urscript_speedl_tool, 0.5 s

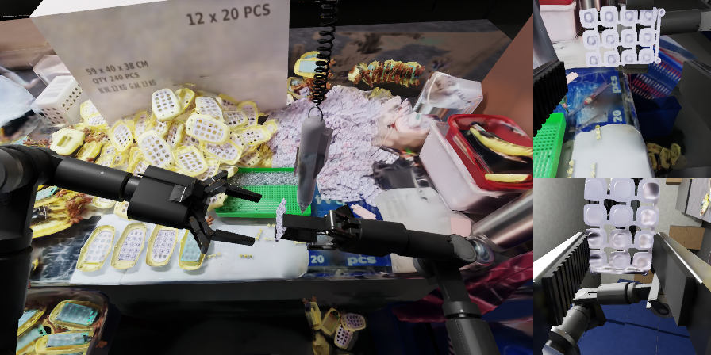R 16 382 167, -97 -25 4, -25 97 5, 42. L -32 385 184, 94 33 -12, -12 0 -99, 73. Camera 597, -3 82 57, 100 4 0

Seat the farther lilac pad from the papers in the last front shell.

speedl(in_tool([0.000, 0.000, 0.000, 0.00, 0.00, 0.00]), a=5) # right
rq_move(146) # right
speedl(in_tool([0.019, -0.004, 0.017, 0.01, 0.09, -0.01]), a=5) # left
rq_move(0) # left
